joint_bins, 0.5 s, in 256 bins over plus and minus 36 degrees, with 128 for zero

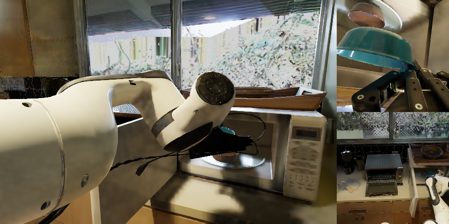R joints 75 -70 -90 -101 -24 144 -66, 651 -375 242, 79 36 -49, -48 86 -16, 5. Camera 35 -596 426, 86 48 -18, 49 -87 -1

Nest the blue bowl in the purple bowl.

154 122 114 148 126 135 123 0
